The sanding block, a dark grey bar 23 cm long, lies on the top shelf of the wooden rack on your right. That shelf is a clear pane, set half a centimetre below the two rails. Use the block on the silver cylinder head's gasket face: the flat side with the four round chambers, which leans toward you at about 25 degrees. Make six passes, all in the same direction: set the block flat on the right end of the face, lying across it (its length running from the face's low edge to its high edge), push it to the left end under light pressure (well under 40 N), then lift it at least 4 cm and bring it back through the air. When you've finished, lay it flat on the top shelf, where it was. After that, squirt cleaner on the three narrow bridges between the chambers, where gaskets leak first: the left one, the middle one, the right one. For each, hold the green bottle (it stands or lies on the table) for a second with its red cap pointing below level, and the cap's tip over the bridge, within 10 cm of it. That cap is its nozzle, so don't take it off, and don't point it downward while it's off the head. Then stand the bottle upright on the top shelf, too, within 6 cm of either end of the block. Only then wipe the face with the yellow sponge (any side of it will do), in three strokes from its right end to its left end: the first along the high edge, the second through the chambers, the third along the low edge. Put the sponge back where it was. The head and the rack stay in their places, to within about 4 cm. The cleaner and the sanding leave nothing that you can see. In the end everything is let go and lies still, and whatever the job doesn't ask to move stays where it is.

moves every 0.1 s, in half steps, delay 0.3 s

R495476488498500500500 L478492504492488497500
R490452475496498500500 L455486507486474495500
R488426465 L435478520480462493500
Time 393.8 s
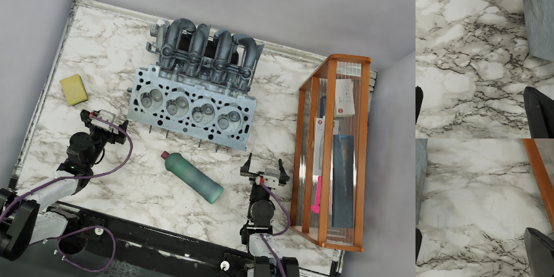C582 R547743272523513596597489478088 L421753308530537588592513463087

R489418459494498500500 L427464537483454491500
R491442457484500499500 L426464551481452491500
R491460459474500498500 L425474547479450491500
R494452464476500498500 L423482543475450490500
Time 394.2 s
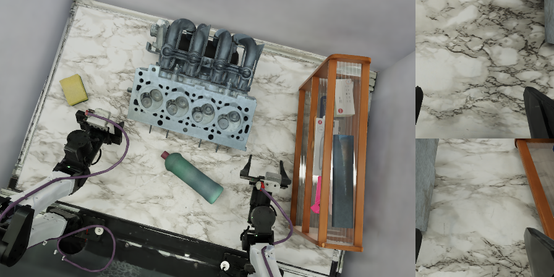C582 R545733269522508597597490479088 L415754308523544587595510470087

R498440464478502499500 L423488541474450492500
R503436462480502499500 L423496541472450492500
R503434462482502499500 L425500539470450492500
R505432460482502501500 L425500537470450492500
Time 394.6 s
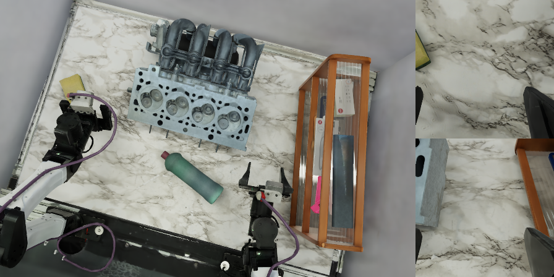C582 R543722263519512597598489482088 L405749315506551586599505491087

R505428460484502501500 L425498539470450492500
R507422460486500501500 L425496539472448492500
R507418460488498501500 L423498537472448494500
R509418461490498503500 L445500518478460497500
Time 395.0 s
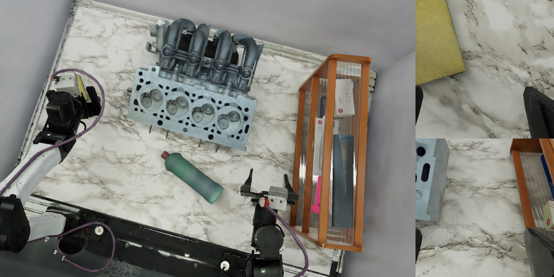C582 R543711258519518597598488483088 L396749323490562578599501512087

R513416461492498503500 L464500504486474499500
R517414463492498503500 L481502491492484499500
R519414463494496504500 L486496495496490502500
R524414468494496504500 L488492501500492502500
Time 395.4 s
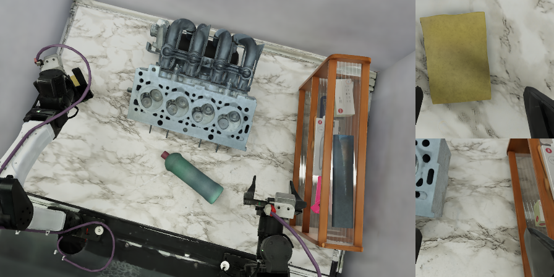C582 R543699253518523596598489485088 L387748329478570568595500531087

R526416472494494504500 L488490505502492502500
R531424480492492501500 L489488507502492502500
R535428484492490501500 L491488509502494502500
R543434491494488502500 L493492508
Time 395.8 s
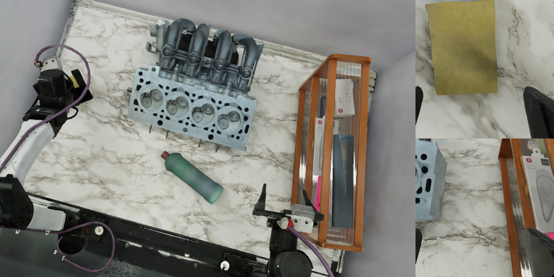C582 R548685248518523595598491483088 L386749327476573564594501534087

R548440497496486502500 L496500502
R552452508500484502500 L498506498
R553462516500482502500 L500506498
R555472524502482502500 L502504498
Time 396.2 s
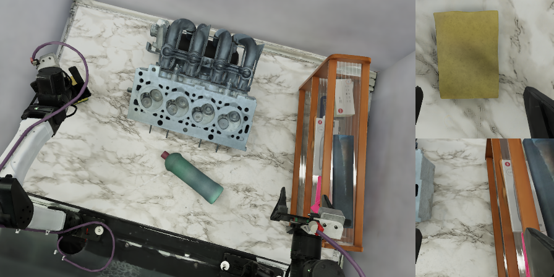C582 R557675246520528594598493481088 L385747328474572564593501537087

R556476528504482500500
R533474518506484496500
R531474520508486495500
R529470522511488491500
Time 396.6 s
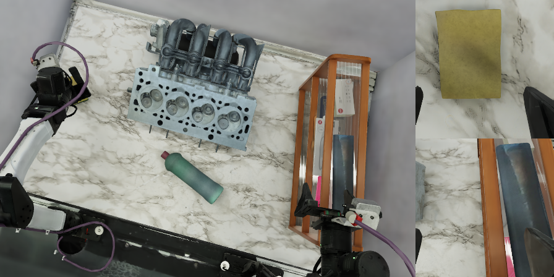C582 R569674249516533593599498483088 L385748328473572564593502537087

R538470525513492491500
R533470518511494489500
R529468518511496489500
R525466516513496487500
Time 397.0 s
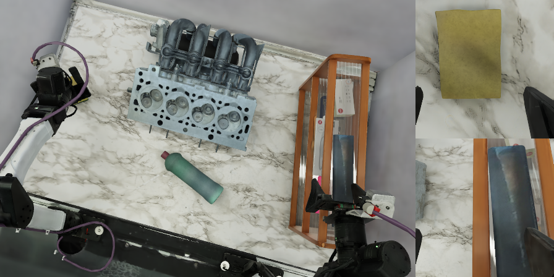C582 R575677252511535593599503488088 L385748328473572564593502537087

R527466516513496487500
R529468514511496489500
R527470514511498489500
R525472514511498489500
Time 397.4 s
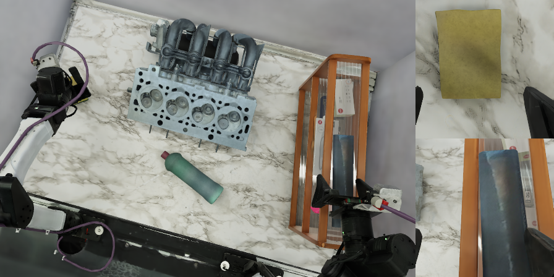C582 R578678255509534593599504489088 L385748328473572564593502537087

R523468512511498487500
R523468512511498489500
R519472509509498491500
R516470507509498491500
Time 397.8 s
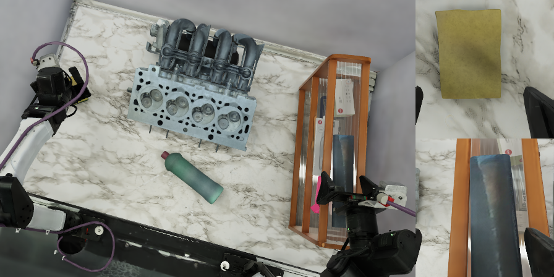C582 R581679256509534594599504489088 L385748328473572564593502537087

R512466503509498489500
R510464503509498489500
R510464503509498489500
R510464503509498489500
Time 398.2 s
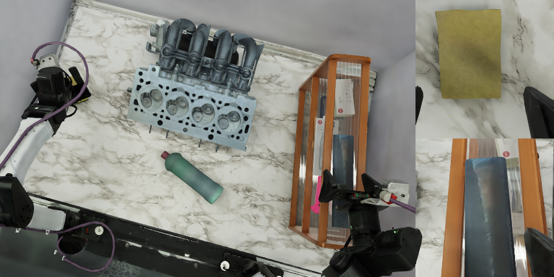C582 R582680257508533594599505489088 L385748328473572564593502537087

R508468503509498489500
R506478502507498490500
R502490500
hold
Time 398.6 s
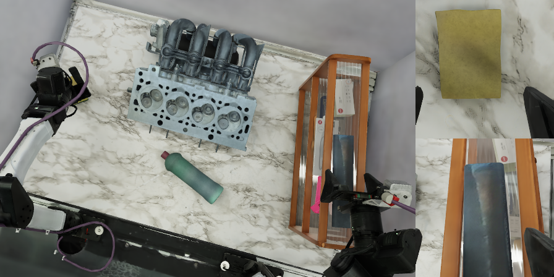C582 R583677257509531595599503490088 L385748328473572564593502537087

hold
hold
hold
hold
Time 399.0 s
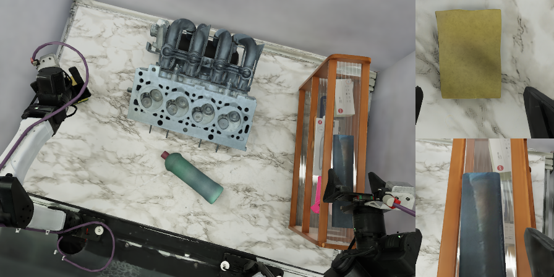C582 R584675258509529595600500491088 L385748328473572564593502537087

hold
R502520500500502502485
R506538500500502502485
R506538500498502502489
R506554498
R504552498
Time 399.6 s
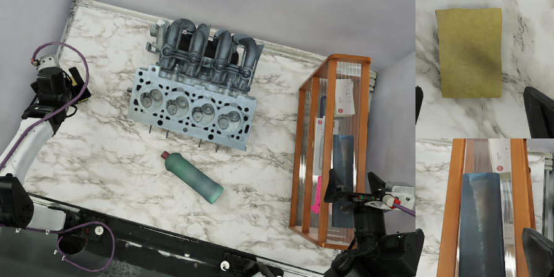C582 R584675258509528596600499491079 L385748328473572564593502537087

R506558498
R502548498
R500538498
R498534498
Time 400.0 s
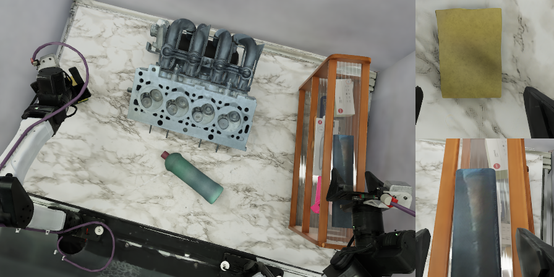C582 R585680258510528595600499490073 L385748328473572564593502537087

R498538498
R498542496
R498540496
R498540496
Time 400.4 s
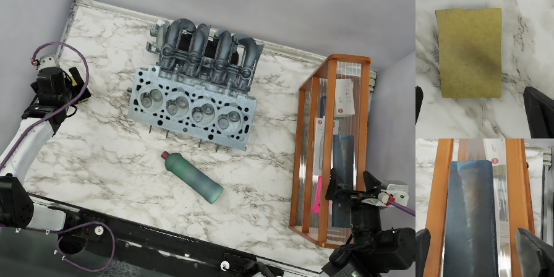C582 R586683258510529595599499490073 L385748328473572564593502537087

R496534496
R494526496
R492522495
R492522495
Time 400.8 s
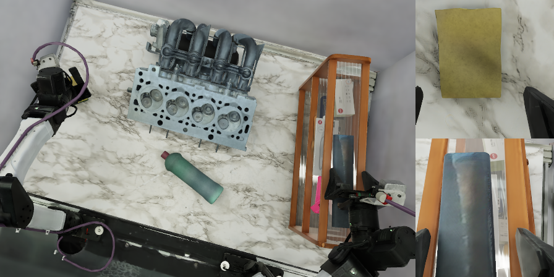C582 R587686259510529595599500490073 L385748328473572564593502537087

R492524495
R492524495
R492522495
R494512498
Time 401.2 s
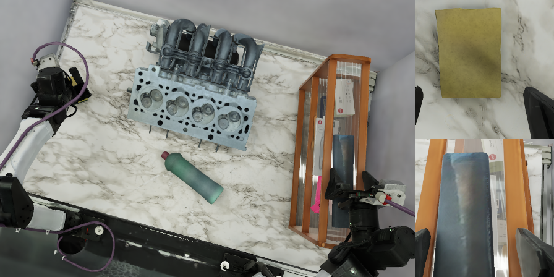C582 R587687259510528595599499490073 L385748328473572564593502537087

R496504498
hold
hold
R500502500500498500460
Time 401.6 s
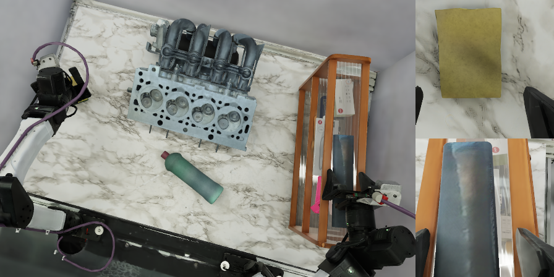C582 R586689258510529595599500490073 L385748328473572564593502537087

R500502500500498500460
R500502500500500500469
R504502500500502500481
R504502500500502500481
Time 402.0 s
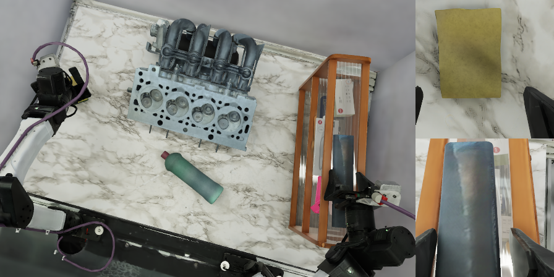C582 R586689258510529595599500490062 L385748328473572564593502537087

R504502500500502500481
R504502500
R504502500
R504502500
R504502500
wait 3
R502476500
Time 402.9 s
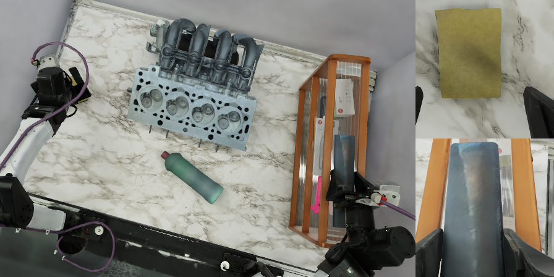C582 R586689258509529595600500491050 L385748328473572564593502537087

R500448500
R498420502502500500490
R496394504506502498490
R477384512512502495490
R458378523519502491490
R436400534523502490490
R415414540525502490490
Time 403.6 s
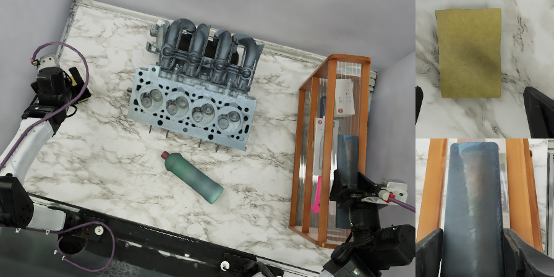C582 R587686258510532594599503488050 L385748328473572564593502537087

R411426538529504488490
R419438537531508486490
R433452538533510486490
R443456542535512486490
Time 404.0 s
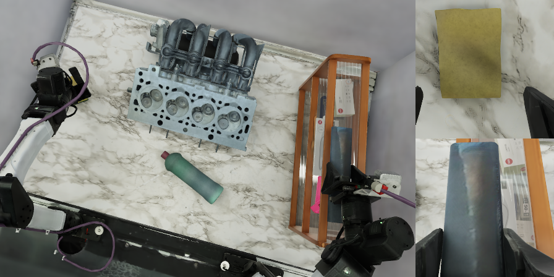C582 R581682262511532594599504487050 L385748328473572564593502537087

R447454542539514485490
R447446542543514485490
R449438543547514485490
R451432543549514485490
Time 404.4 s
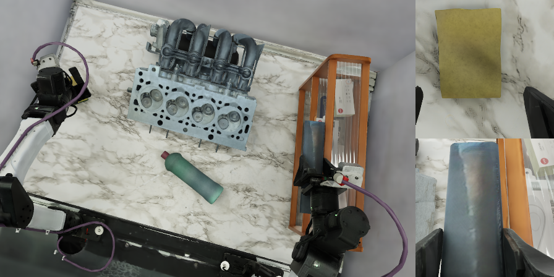C582 R566687267510530595599504488050 L385748328473572564593502537087

R455432543551516487490
R455432543553516490490
R455432543555516492490
R457434545555516494490
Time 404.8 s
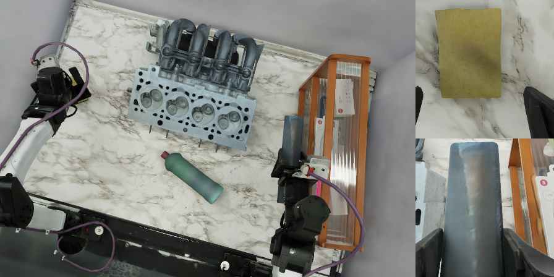C582 R554697272513528595599500486050 L385748328473572564593502537087

R459438549554516496490
R458444551552516498490
R459448549552516500490
R457446547554516502490
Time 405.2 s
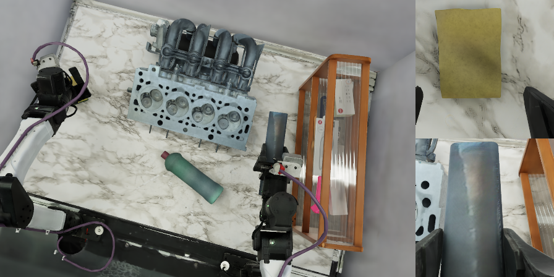C582 R544704277517521596599496484050 L385748328473572564593502537087

R459446547556516502490
R459446547556516504490
R463448546556514504490
R465450546556514504490
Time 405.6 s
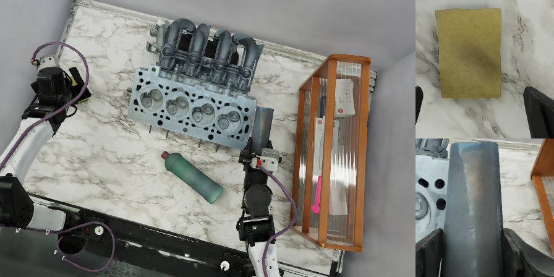C582 R536713282520515597598494481050 L385748328473572564593502537087

R475454544556512504490
R483456545554512506490
R492438532550510507490
R498444528542506507490
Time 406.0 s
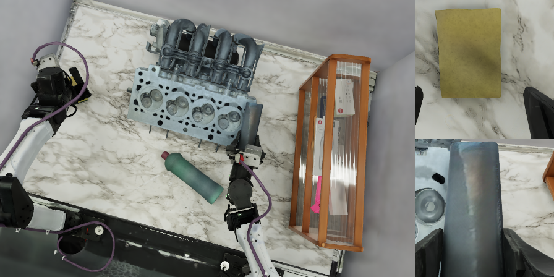C582 R530722287523509597597493477050 L385748328473572564593502537087

R500456524534504506490
R498460524532502506490
R494466524528500504490
R496472524522500503490
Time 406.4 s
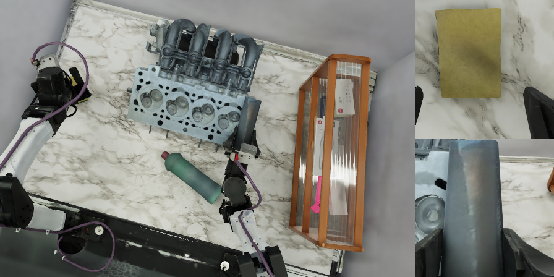C582 R529726292527498596596495473050 L385748328473572564593502537087

R497470522518500503490
R499474522516500503490
R499478522514500501490
R500482524512500501490
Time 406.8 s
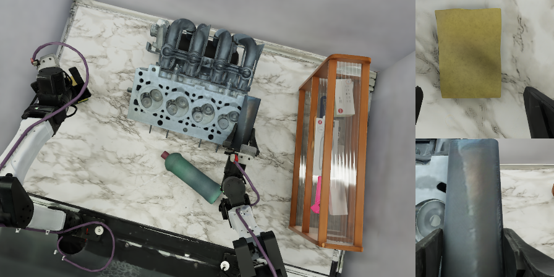C582 R529727293527492596596499472050 L385748328473572564593502537087

R500486526510500501490
R500492528508500501490
R500496528508500501490
R500496528
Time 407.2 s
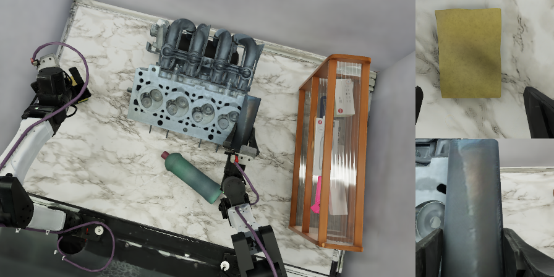C582 R529728293528489596596500472050 L385748328473572564593502537087

R500496526
R498496526
R498498524
R498498524
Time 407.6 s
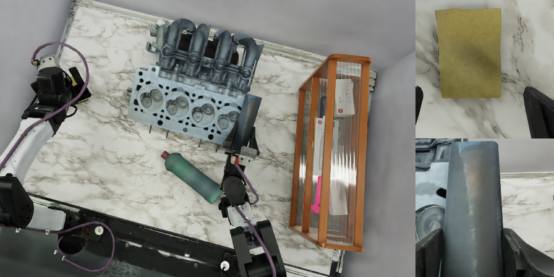C582 R529727294528486595596501472050 L385748328473572564593502537087

R498498524
R499500522
R497502516
R497502516
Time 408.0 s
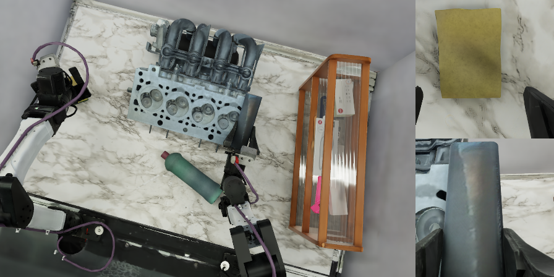C582 R529727295528485595596501471050 L385748328473572564593502537087

R497502516
R497504514
R497504510
R497506508
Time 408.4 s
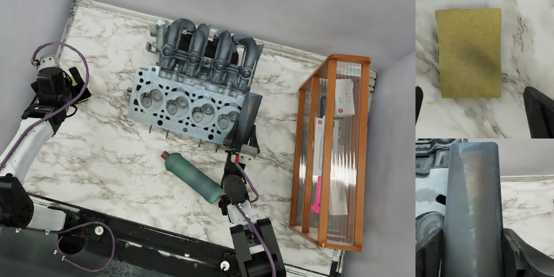C582 R529727296529485595596502471050 L385748328473572564593502537087

R498508504
R498508504
R498508504
R489508509
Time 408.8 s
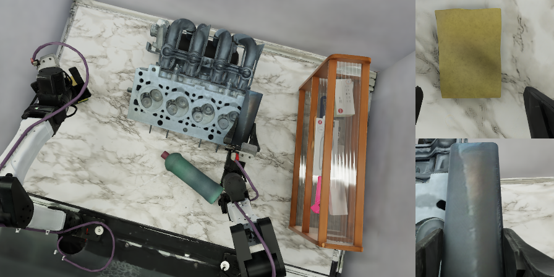C582 R530726297529484594596502471050 L385748328473572564593502537087

R483508515
R463508520
R442510520
R418514521494498500490
R402518521492498499490
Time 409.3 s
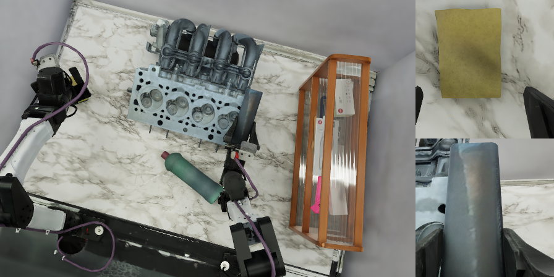C582 R529725298529484594596502471050 L385748328473572564593502537087

R396518521492496497490
R398518521492498497490
R402518519492500497490
R407518518492500499490
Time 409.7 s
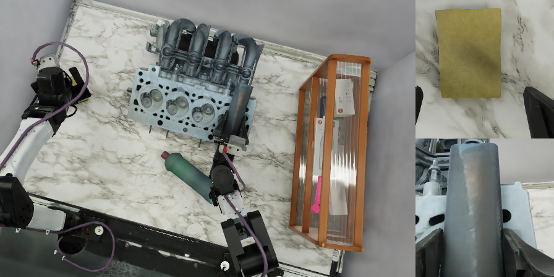C582 R520725303530483594595503470050 L385748328473572564593502537087

R405520518492500497490
R403520517492500497490
R405520518492500497490
R403522517490498497490
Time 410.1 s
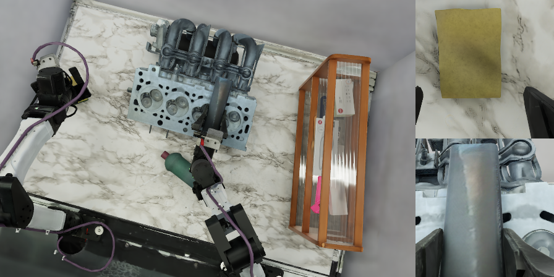C582 R506725307530483594596503470050 L385748328473572564593502537087

R403522515490498497490
R405522516490498497490
R403522515492498497490
R401524515492498495490
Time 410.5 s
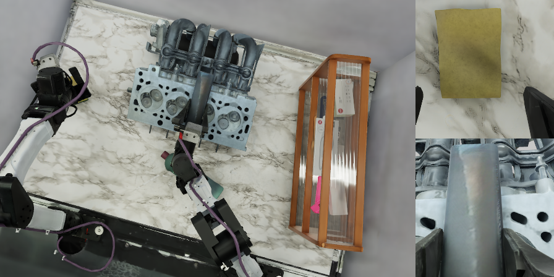C582 R492724311530483594595503470050 L385748328473572564593502537087

R403524515492500495490
R403524515490500495490
R403524515490500495490
R405526514490498493490
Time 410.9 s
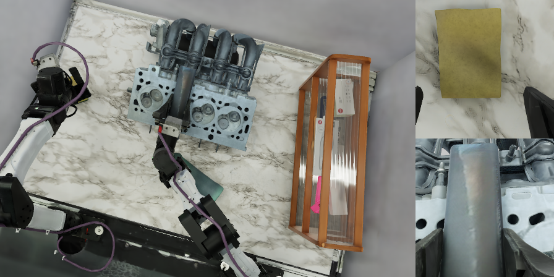C582 R478724316530483594595504470050 L385748328473572564593502537087

R403526515490498493490
R403526513490498493490
R403526513490498493490
R413526510488498493490
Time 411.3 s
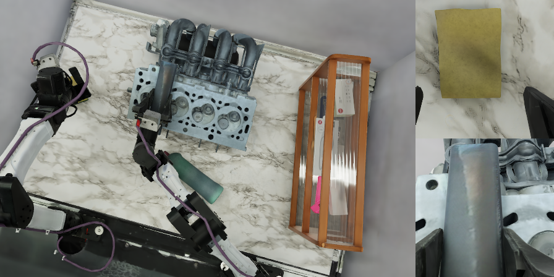C582 R464724320530483594595505470050 L385748328473572564593502537087

R423526509489498491490
R445494488491498491490
R460464469491498491490
R482424445490498493490
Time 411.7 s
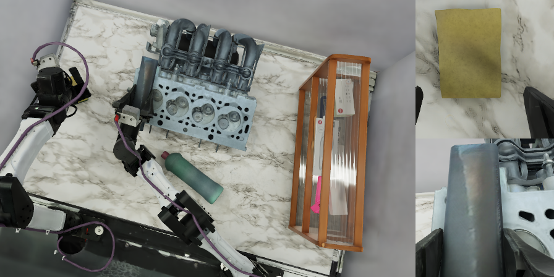C582 R452725323530483594596505471050 L385748328473572564593502537087

R495382427492500493490
R533380428
R559382434506500504490
R576384445515500513490
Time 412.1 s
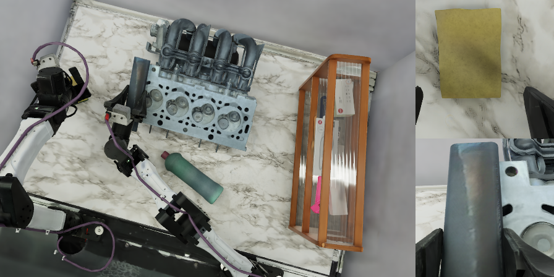C582 R446725322528486595596500472050 L385748328473572564593502537087

R583386452521498519490
R591384460524498524490
R593380464528498528490
R591376464530498528490
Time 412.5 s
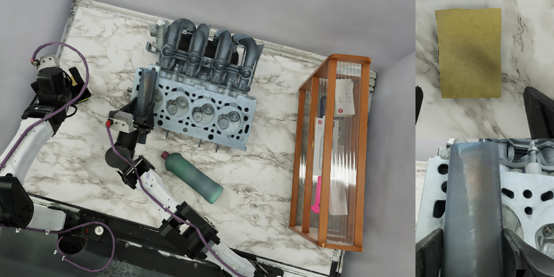C582 R453725313528494596595486471050 L385748328473572564593502537087

R587380462530496530490
R581384459530494528490
R579386459532492528490
R579386461532492528490
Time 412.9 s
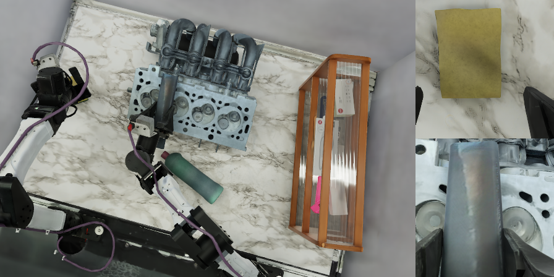C582 R469725310530495595594484470050 L385748328473572564593502537087

R579390461532494528490
R579394459532494526490
R579396459532494526490
R577398459532492524490
